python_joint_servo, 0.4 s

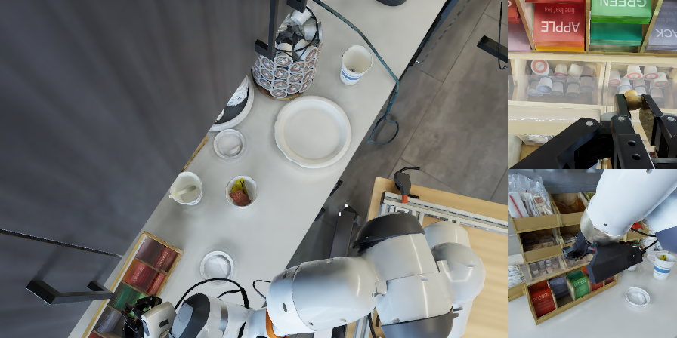R joints 8 16 18 -115 -73 149 94, 663 257 199, 68 -15 -72, 20 98 -2, 16. Camera 393 120 1389, 6 -22 -97, -96 -27 0
arm.servo_j([0.132, 0.287, 0.321, -1.999, -1.280, 2.601, 1.639])
arm.gripper.move(0.016)

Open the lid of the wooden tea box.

arm.servo_j([0.013, 0.386, 0.441, -1.781, -0.752, 2.467, 1.094])
arm.gripper.move(0.000)
